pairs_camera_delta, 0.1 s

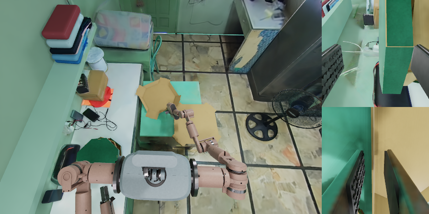R 71 20 1470, -28 -12 95, -38 -89 -23, 18. L -404 581 1066, -34 -85 41, 0 44 90, 65. Camera 1345, 0 -43 -90

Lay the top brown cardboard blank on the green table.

R: position x=+7 y=+3 z=-24 rotation rx=+0.2 ry=-0.1 rz=+0.0 grip=+2 | L: position x=+0 y=-1 z=+3 rotation rx=-0.1 ry=+0.1 rz=-0.3 grip=+1
